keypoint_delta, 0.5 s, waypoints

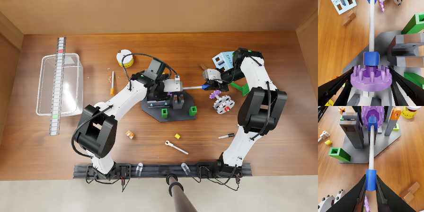R 222 792 349, -64 76 -7, -8 2 100, 20. L 40 794 336, 48 85 23, 7 22 -97, 72. Camera 894, -1 95 30, 100 1 0

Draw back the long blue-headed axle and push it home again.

R500498499500501507501501496 L500500500498493533503508467
